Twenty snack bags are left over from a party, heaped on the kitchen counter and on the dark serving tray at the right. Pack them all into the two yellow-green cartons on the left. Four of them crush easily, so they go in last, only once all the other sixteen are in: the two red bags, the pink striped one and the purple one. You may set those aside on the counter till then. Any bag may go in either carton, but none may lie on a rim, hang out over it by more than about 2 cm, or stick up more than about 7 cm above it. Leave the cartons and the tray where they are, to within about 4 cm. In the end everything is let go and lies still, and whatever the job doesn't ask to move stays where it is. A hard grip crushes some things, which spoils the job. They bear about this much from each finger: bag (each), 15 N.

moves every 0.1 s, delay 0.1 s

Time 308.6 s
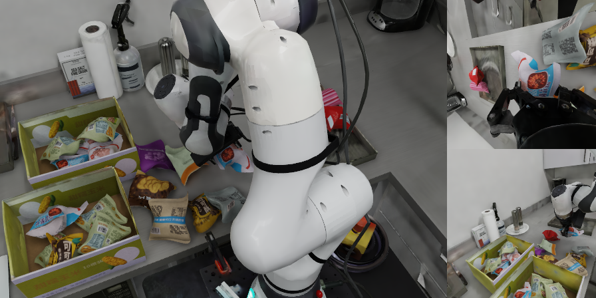C550 R504747453544589513418545466072e509592392

R502498499
hold
hold
hold
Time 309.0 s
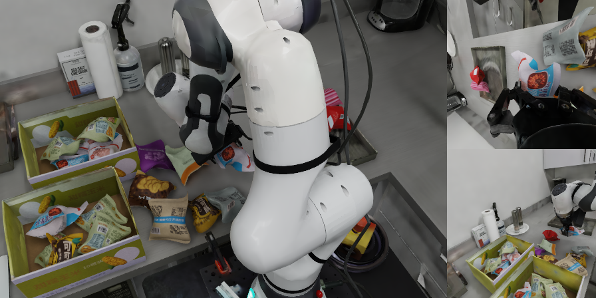C550 R505746453544589513418545465072e509591391

R499501501
R499501501
R499501501
R499501501
R499501501
R499501501
R499501501
R499501501
R499501501
R499501501
R499501501
R499501501
R488497495500499500500
R478492488500498500500
R458483475500496500500
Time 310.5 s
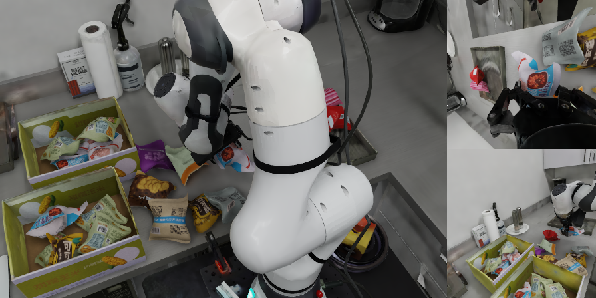C550 R503746452543589512418545465072e509590390

R444474465500495499500
R432465454501494498500
R428461448501493498500
R428459446501494498500
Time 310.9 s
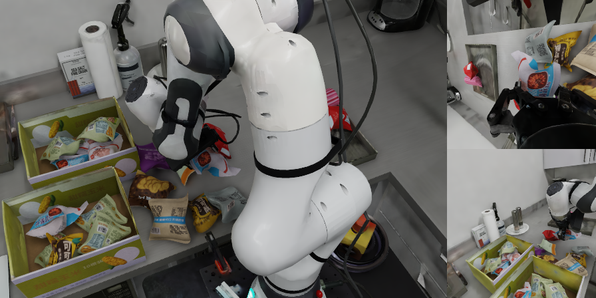C550 R485741444541590514420543459072e506588385

R430459447502494498500
R431460450502495498500
R430462453502495498500
R428463454502495499500
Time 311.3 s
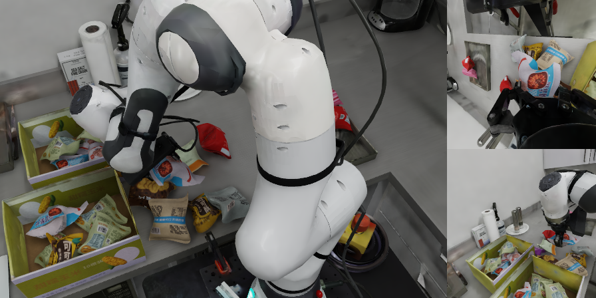C550 R461730427540590517424543452072e503584374

R427465455502495499500
R425470454502495499500
R424475453502496499500
R428496455502497498500
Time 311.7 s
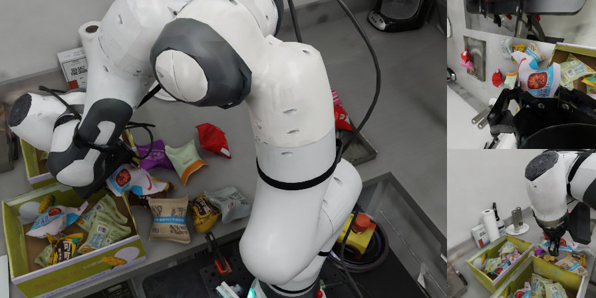C550 R437719412538590521428543446072e499583368

R432517457
R449547466
R463569474500503497500
R480582486501503497500
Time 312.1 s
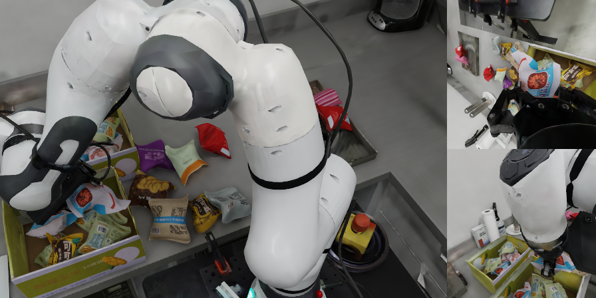C550 R419721398537590523430543443072e490589368

R489587495502502499500
R494577501503502500500
R496564504503501500500
R495540505503501501515
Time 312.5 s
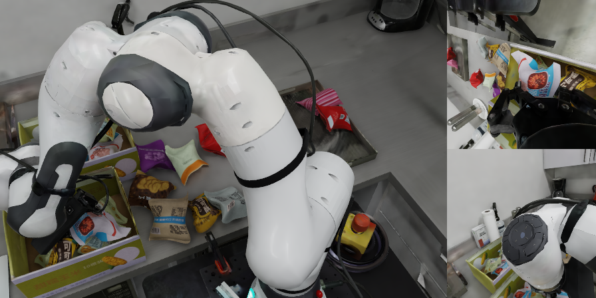C550 R417743394540589521430544443072e478600373

R493522506504501501515
R493509506504501502512
R493504505505500502500
R495504505504500501500
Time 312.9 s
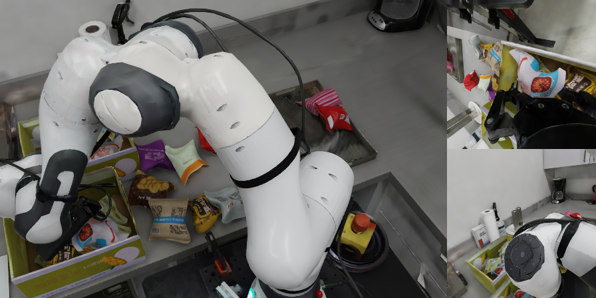C550 R417750394540590520430544444087e474605375

R497505504504500501500
R498505503503500501500
R499505502
R500504501
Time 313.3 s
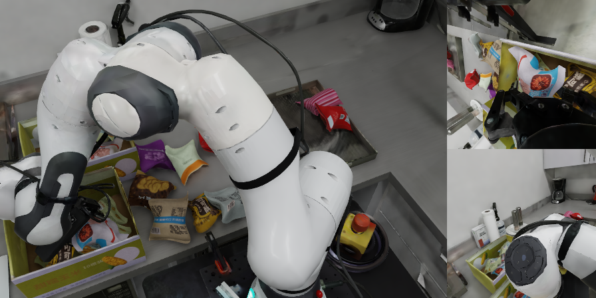C550 R416750395539589523430545445087e474605374

R500503501
hold
hold
hold
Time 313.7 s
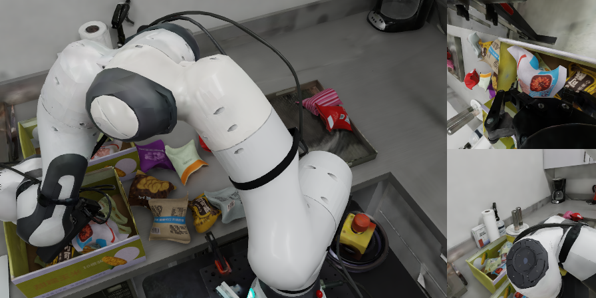C550 R416751395539589523429545445087e474605374

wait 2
R500487500
R500474500
R503447502
R507423503
R520409514497500500500
R533405526494500502500
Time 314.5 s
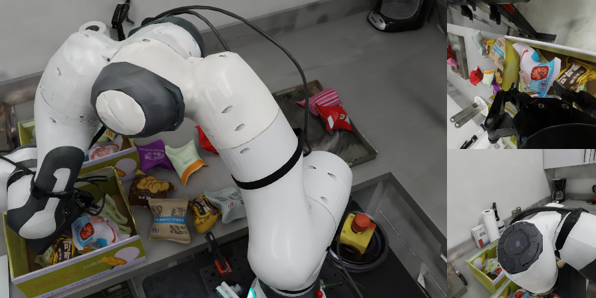C550 R413740397537590524428544446087e478600372

R552431546491500505500
R566458560489500506500
R571492566487500508500
R569516566487500509500
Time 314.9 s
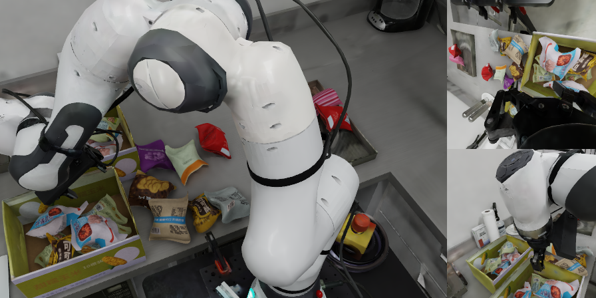C550 R423720413532593519425537445087e493588372

R564530563487500510500
R559535560487500511500
R554536560487500511500
R550537562488500511500
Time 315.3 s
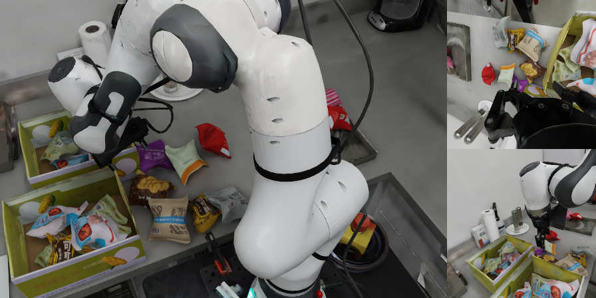C550 R442728436523597508421524444087e502588381

R547540563488500511500
R544542565488500512500
R539546564491499509500
R535549563494498507500
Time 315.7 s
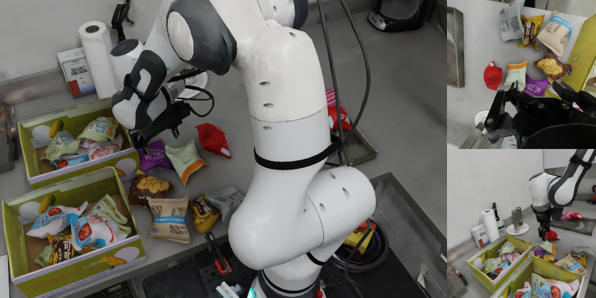C550 R460739456513599498418510444087e507594393

R522547546496498504500
R510543531497498503500
R499529516497498503500
R494515507498498502500
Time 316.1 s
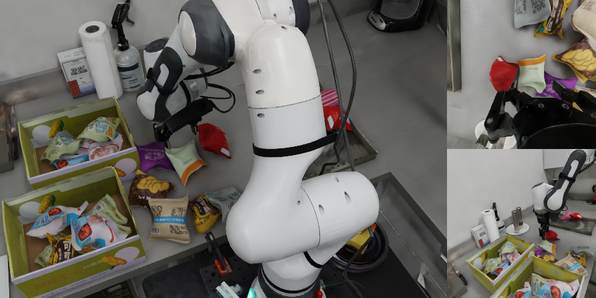C550 R470753470510599495418506444087e510604405

R495504504
R496498502
R497497500
R498498499
